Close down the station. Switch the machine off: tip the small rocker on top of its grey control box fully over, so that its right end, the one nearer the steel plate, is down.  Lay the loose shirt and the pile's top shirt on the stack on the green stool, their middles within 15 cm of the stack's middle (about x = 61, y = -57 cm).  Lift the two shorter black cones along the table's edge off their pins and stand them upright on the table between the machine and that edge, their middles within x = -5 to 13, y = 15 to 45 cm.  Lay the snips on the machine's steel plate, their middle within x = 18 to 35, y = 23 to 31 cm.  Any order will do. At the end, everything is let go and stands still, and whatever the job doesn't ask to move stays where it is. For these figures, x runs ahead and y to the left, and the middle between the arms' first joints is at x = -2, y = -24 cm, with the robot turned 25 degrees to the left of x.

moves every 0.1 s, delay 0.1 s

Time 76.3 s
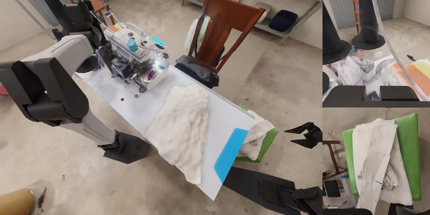C566 R713674273496592538555534424074 L420590388468536588594500534000

L512490477497500499500
L515481469
L513475460500500499540
L508467456503499499540
L498464449505497499540
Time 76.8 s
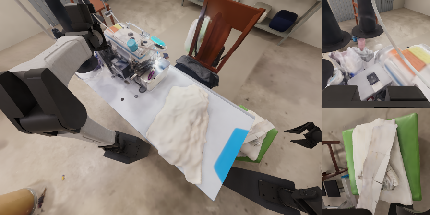C566 R713674273496592538555534424074 L423589376470544585595502533031

L491467444506496499540
L482476443505496499526
L474484444504497499512
L471490454
L472493463
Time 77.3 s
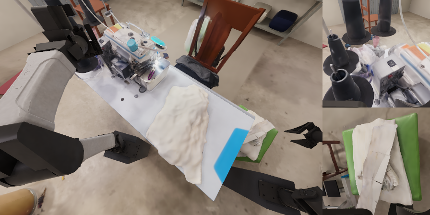C566 R713674273496592538555534424074 L414582353464540584592500540074

L475497479501503501500
L479500491501504501500
L484502505501505501500
L485504517501504501500
L487509526500504500500
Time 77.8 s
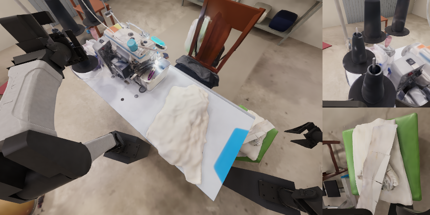C566 R713674273496592538555534424074 L403584350464540584592500539074

L488507530
L489497529503502502500
L489489527505501503500
L493484518505500503500
L496482511504500502500
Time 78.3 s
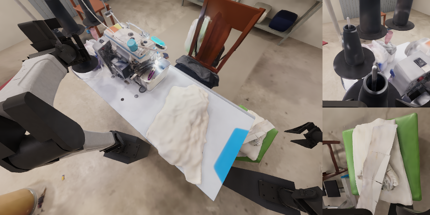C566 R713674273496592538555534424074 L399592359466543584593499538074

L498481507504500502500
L498480506505500502500
L499483505504500502500
L499484505504500502500
L499485505504500502500
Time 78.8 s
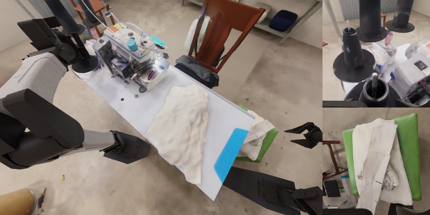C566 R713674273496592538555534424074 L398590360466542584593499538074

L499490503
L499495501
L499498500
L499498500
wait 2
L500499500500500500461
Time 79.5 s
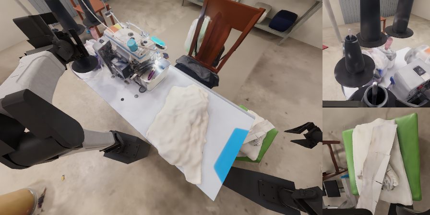C566 R713674273496592538555534424074 L398588361466539585593500538074

L500499500500500500461
L500499500500500500477
L501500500500500500490
L501500500500501500490
L501500499500500500490
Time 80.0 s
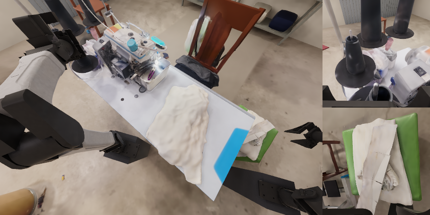C566 R713674273496592538555534424074 L398587361465539585592500538046

L501488500
L501475500
L500457501
L499446502
L499440503
L499437503
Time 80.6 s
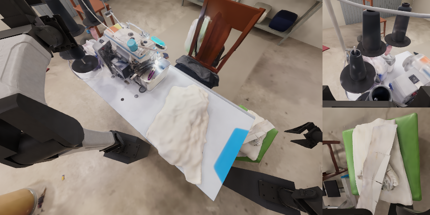C566 R713674273496592538555534424074 L398570360465540585592500538046

L501437501501501500490
L503437500
L510449494501503500490
L517460490501505500490
L529484484500508500490
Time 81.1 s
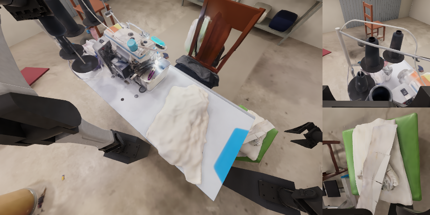C566 R713674273496592538555534424074 L400545357466539585593500537046

L537500482500510500490
L545523476499511500490
L549531471500511500490
L550541469500511500490
L548548472500511500490
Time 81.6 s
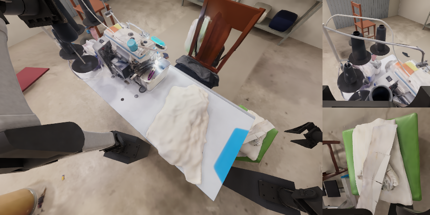C566 R713674273496592538555534424074 L417552349478538590597500525046

L547554475499511500490
L545558477498511500490
L544559479498511500490
L542558480498510500490
L541559481498510500490
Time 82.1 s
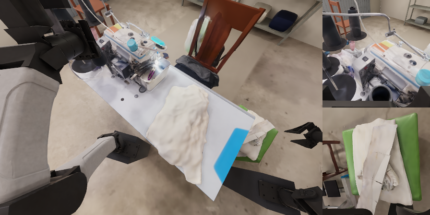C566 R713674273496592538555534424074 L438573341495538592600500505046

L540560481498510499490
L540561481498509499490
L540562481498509499490
L538562481498509499490
L536563481497509499490
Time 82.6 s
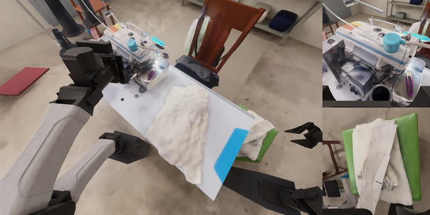C566 R713674273496592538555534424074 L457596335513537592599501485046

L534564481497508500490
L532564481497508500490
L524561482497506500490
L518558485496505500490
L510555488496503501490
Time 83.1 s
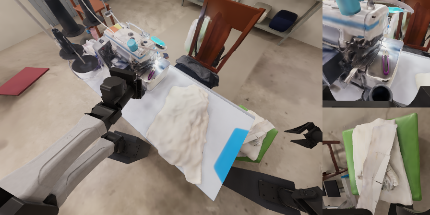C566 R713674273496592538555534424074 L472616330528535589595500470046

L505554488495502501490
L500546489495500501490
L498540490494499501490
L497528491495498501490
L496520492496498501490
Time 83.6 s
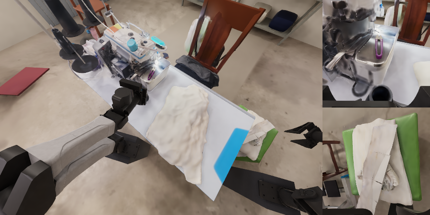C566 R713674273496592538555534424074 L474629328530537588595500467046

L496514493497498500490
L496512493497498500490
L496513492497499501490
L496513492497499501490
L497510494
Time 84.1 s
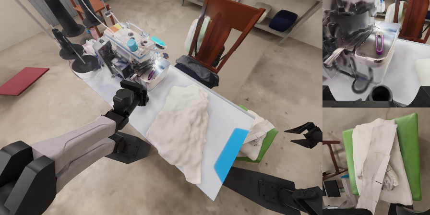C566 R713674273496592538555534424074 L474632327529538588595501468046

L499505497
L500502499
hold
hold
hold
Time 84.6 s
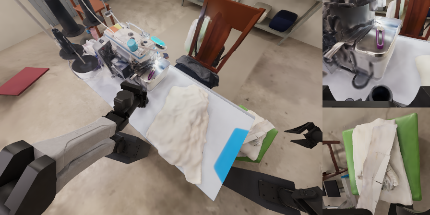C566 R713674273496592538555534424074 L473633327529539587595500469046

L500500500500500500525
L500500500500500500525
L500500500500500500517
hold
hold
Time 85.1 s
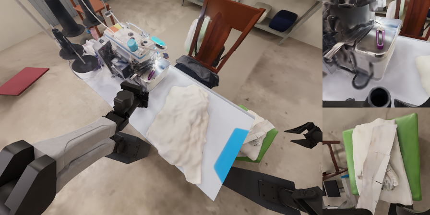C566 R713674273496592538555534424074 L473633327529539588595500469070

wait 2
L499486499
L498470498
L495447504504498498500
L494426513510497496500
L483425514510494496500
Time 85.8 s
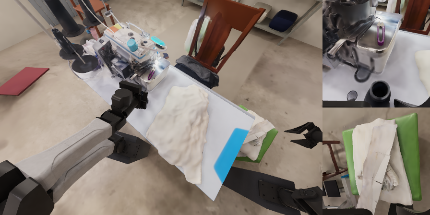C566 R713674273496592538555534424074 L471625324527544586595501470070

L473430511509492497500
L463433511509489498500
L458433511510488498500
L453435511510488499500
L452437510509489500500
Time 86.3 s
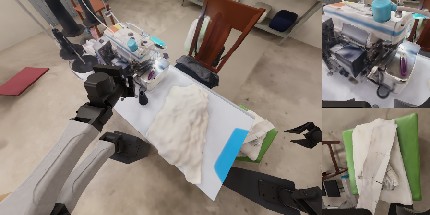C566 R713674273496592538555534424074 L454603329508537593600499492070

L452439511509491501500
L452441513508493502500
L452447513507494502500
L453449514506495502500
L453450514506495503500
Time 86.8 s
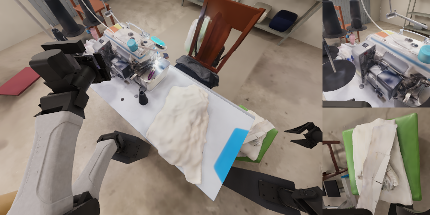C566 R713674273496592538555534424074 L429582334489529595599498513070

L452449515506495503500
L451451516506494503500
L451453518506494503500
L451460524505495503500
L450464529505496503500
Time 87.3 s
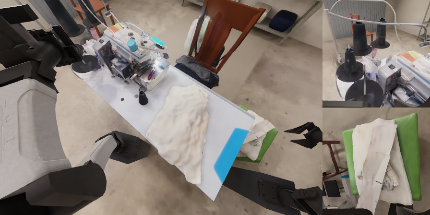C566 R713674273496592538555534424074 L407567342475523594596497526070

L451472536505498503500
L452479541504499503500
L455487545503500503500
L456491547503500503500
L461498546503500503500
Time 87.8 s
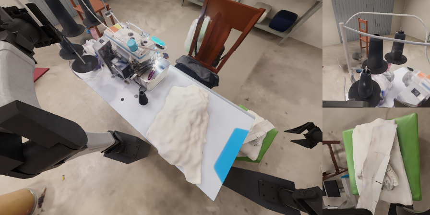C566 R713674273496592538555534424074 L386564361471520593595498530070

L464503544502500502500
L471512540
L476518538502500502500
L483524533
L487531530
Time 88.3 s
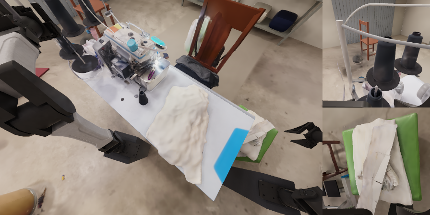C566 R713674273496592538555534424074 L375572378470518594595498530070

L492534524
L494534519
L495533511
L496536507
L497528504497499499500
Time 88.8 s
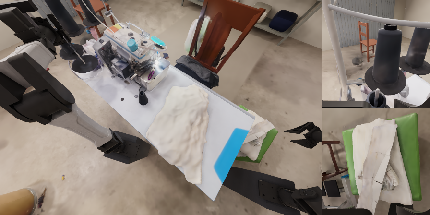C566 R713674273496592538555534424074 L373583385471515594595499530070

L498519502
L499510501
L499506501
L499507501
L499507501
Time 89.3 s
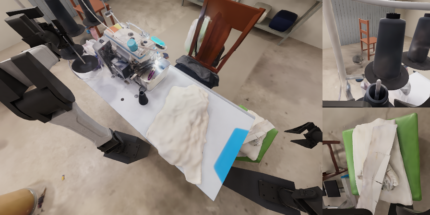C566 R713674273496592538555534424074 L372586386470517594595499531070

L499507501
L499507501
L500505500
L500502500
hold
hold
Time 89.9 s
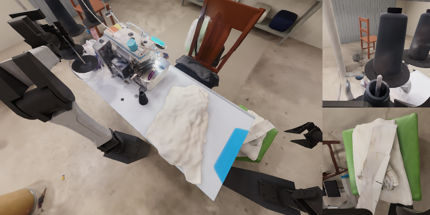C566 R713674273496592538555534424074 L372588386470518594595498531070

hold
L500499500500500501463
L500499500500500501463
L500499500500500501479
L500499500500501500488
L500499500500501500489
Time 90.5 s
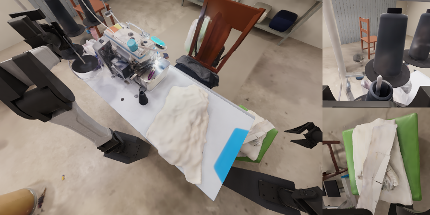C566 R713674273496592538555534424074 L372588386470518594595499531045

L500499500500500500489
L500487500
L499474500
L500455500502500501490
L499437501505499503490
L498418502508499504490
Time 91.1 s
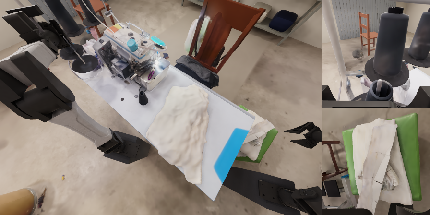C566 R713674273496592538555534424074 L372584385470523593595498531045

L499406502510498505490
L501406498510498505490
L504413494509498504490
L509430484507498502490
L514442476506498501490
